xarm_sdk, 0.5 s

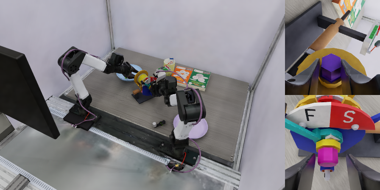R 272 -34 147, 51 83 -25, 86 -51 7, 42. L 360 123 137, 74 -44 -51, 44 -26 86, 24. Camera -623 -412 1006, 65 33 -69, 45 -89 0
right.set_servo_cartesian([272.2, -34.3, 146.8, 164.6, -74.9, 74.5])
right.set_gripper_position(415)
left.set_servo_cartesian([359.7, 123.4, 136.8, 120.4, 0.2, 59.3])
left.set_gripper_position(235)

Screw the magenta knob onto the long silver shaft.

right.set_servo_cartesian([269.8, -33.7, 142.1, 168.4, -74.0, 70.8])
right.set_gripper_position(416)
left.set_servo_cartesian([359.9, 123.6, 136.8, 120.4, 0.2, 59.3])
left.set_gripper_position(0)
